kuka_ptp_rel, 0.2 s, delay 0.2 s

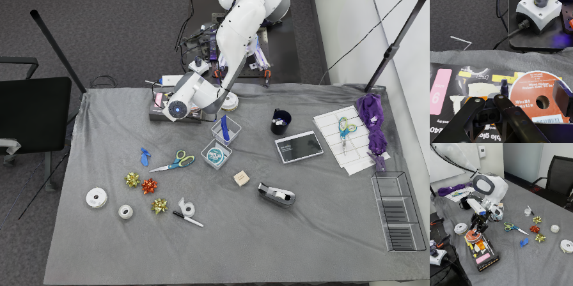R joints 17 41 -49 -114 7 103 -40, 334 -273 140, -70 1 -71, 0 100 1, 55. Camera 1221 -157 1392, -45 1 -89, 1 100 0

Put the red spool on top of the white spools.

PTP_REL {A1 -0.85, A2 1.35, A3 0.74, A4 0.28, A5 0.70, A6 1.04, A7 -0.26}
GRIP(54.8)
